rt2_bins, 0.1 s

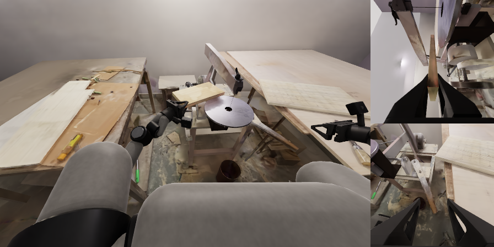R 412 -532 -3, 82 16 -55, 19 -98 0, 59. L 524 53 33, 73 -69 -2, -2 1 -100, 17. Base. Camera 65 60 377, 69 -1 -72, -1 -100 0

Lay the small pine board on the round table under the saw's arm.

0 128 128 128 128 128 128 86 117 114 127 128 128 116 254 128 128 128
